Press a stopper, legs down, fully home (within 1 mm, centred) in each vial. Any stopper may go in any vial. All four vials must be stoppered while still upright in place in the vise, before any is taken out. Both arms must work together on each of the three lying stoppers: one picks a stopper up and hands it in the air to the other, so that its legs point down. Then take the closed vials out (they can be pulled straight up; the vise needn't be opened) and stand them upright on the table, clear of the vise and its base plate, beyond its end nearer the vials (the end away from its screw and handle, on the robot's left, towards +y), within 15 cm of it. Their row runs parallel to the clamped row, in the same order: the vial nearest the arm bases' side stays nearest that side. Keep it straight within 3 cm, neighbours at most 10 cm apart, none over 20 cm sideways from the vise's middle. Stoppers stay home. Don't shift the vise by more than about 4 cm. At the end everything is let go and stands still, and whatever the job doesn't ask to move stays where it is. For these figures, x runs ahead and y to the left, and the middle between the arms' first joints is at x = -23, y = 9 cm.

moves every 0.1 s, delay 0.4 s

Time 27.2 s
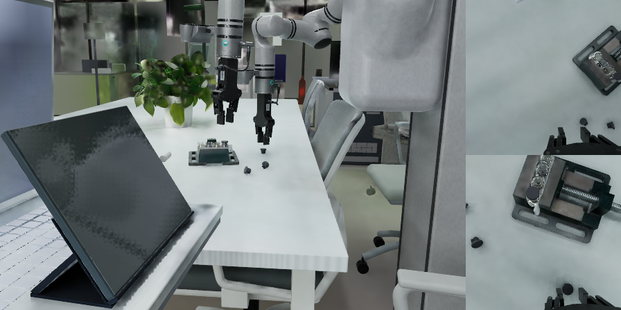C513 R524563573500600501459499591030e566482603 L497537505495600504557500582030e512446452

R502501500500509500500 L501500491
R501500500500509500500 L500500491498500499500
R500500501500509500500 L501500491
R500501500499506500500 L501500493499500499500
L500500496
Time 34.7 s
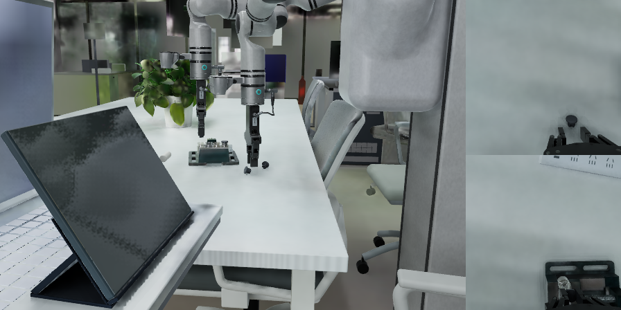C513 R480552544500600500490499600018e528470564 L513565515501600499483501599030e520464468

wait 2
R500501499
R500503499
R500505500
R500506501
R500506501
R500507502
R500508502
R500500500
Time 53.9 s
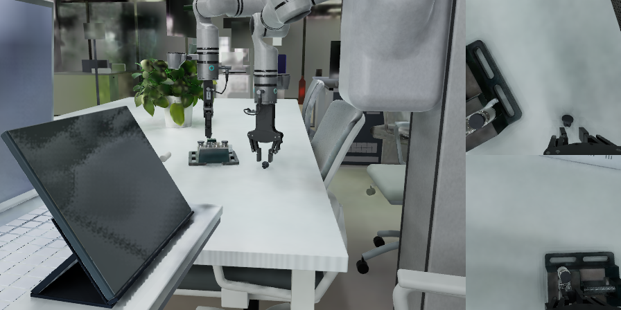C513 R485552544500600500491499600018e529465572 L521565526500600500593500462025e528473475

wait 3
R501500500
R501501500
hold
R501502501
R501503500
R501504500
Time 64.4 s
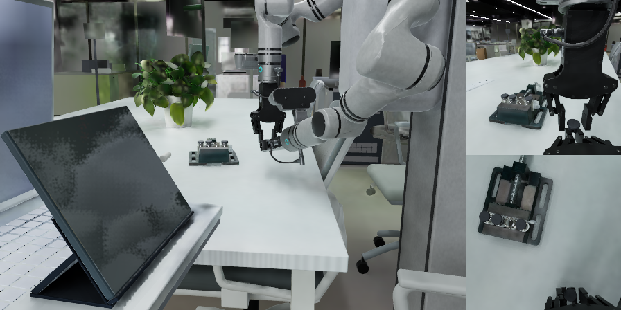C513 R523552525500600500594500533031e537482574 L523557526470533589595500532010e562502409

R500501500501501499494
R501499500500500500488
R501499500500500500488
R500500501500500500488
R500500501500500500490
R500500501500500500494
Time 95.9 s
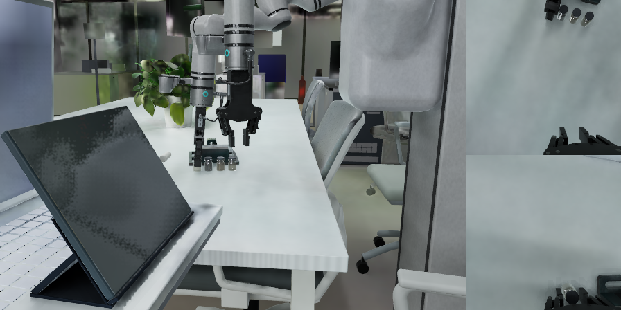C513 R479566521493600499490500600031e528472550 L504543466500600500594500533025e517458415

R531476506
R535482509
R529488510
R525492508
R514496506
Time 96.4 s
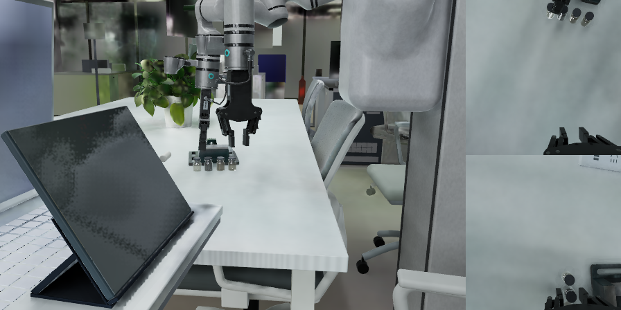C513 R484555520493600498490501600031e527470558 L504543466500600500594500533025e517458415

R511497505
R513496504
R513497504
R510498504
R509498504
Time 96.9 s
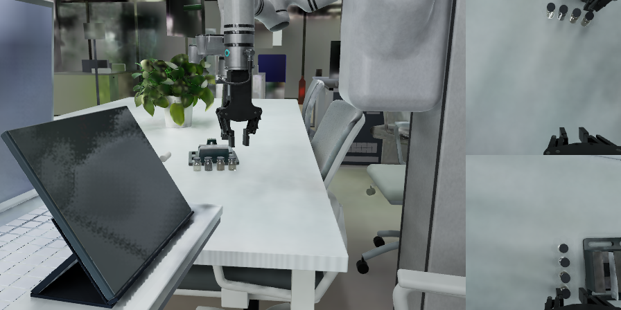C513 R497549523493600498490501599031e530471569 L504543466500600500594500533025e517458415

R508498504
R508498503
R508498503
R508498503
R505499503
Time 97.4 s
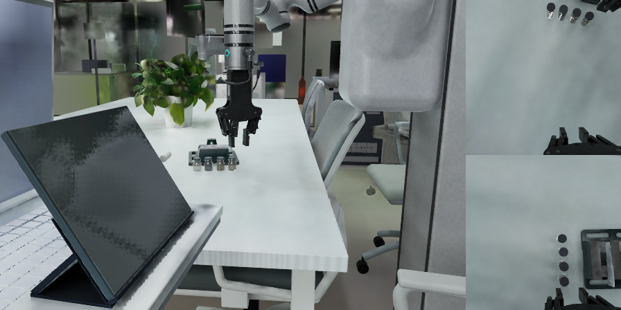C513 R502548524492600499490501599031e531472571 L504543466500600500594500533025e517458415

R502500502
R501500502
R501500502
R501500502
R501500502
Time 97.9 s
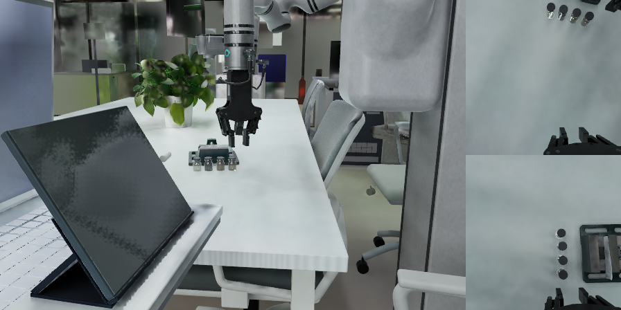C513 R505547524492600499490501599031e531472573 L504543466500600500594500533025e517458415

hold
hold
hold
hold
hold
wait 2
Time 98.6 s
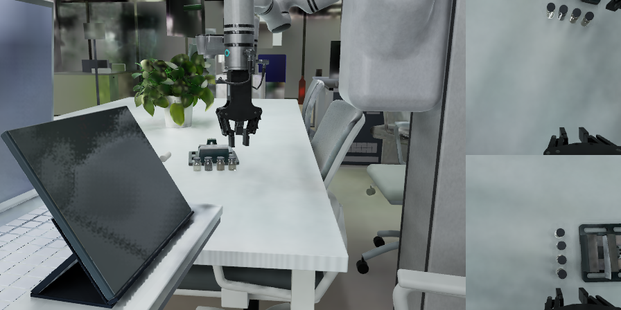C513 R505547524493600499490500600031e531472573 L504543466500600500594500533025e517458415

hold
hold
hold
hold
hold
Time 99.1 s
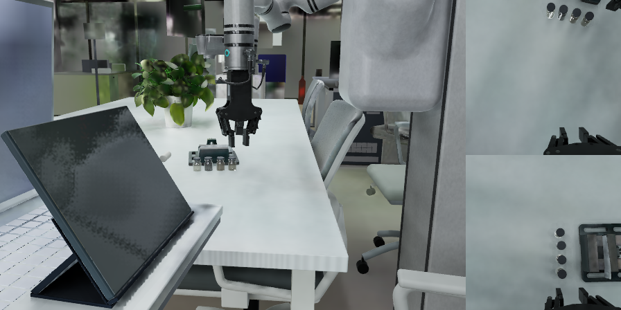C513 R505547524493600499490500600031e531472573 L504543466500600500594500533025e517458415

hold
hold
hold
hold
hold
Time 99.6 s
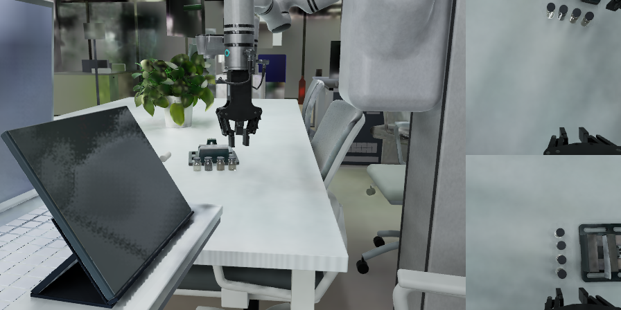C513 R505547524493600499490500600031e531472573 L504543466500600500594500533025e517458415

done
